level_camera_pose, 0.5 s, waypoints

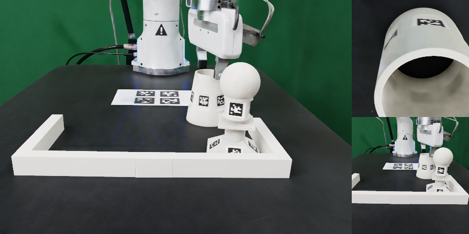R 72 139 665, -1 100 0, 25 0 -97, 79. Camera 249, 1 35 94, 100 -3 0
R518535416499600500525500403079

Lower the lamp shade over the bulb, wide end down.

R518539416500600500525500403080
